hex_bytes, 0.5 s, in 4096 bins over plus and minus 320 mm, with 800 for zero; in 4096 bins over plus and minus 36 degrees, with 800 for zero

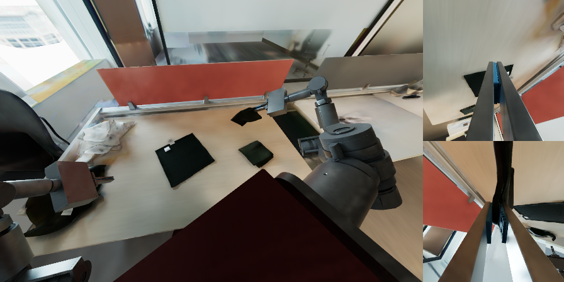R 285 444 635, -66 64 40, -21 36 -91, 9. L -438 495 198, 12 88 46, -55 -33 77, 0. Base. Head -34 50. Camera 694, 0 77 64, 100 0 0

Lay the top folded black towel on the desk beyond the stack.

7E9671AA2ACE9518CCFFF800800800800800800FFF800800803800800
